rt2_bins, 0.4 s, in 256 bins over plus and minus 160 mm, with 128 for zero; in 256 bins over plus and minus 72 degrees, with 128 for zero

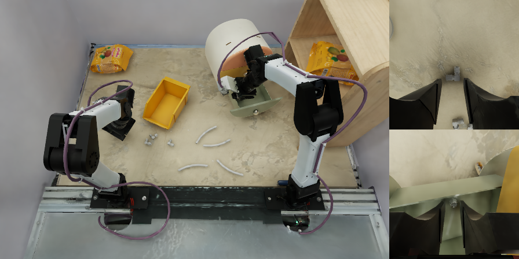R 408 -139 64, 12 45 -89, 94 23 24, 25. L 258 333 22, 18 45 -88, 92 -40 -2, 40. Camera -168 31 879, 46 1 -89, 1 -100 -1

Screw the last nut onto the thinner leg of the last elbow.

0 128 128 128 128 128 128 183 128 128 127 128 128 128 138
